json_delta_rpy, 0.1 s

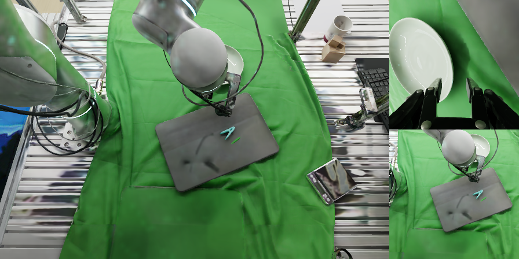R 414 129 62, 12 47 -88, -23 -85 -48, 36. Camera 363 -315 726, -1 37 -93, 100 1 -1

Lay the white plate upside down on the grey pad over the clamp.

{"arm": {"position": {"x": -0.7, "y": 0.2, "z": -0.2}, "grip": 0.39}}
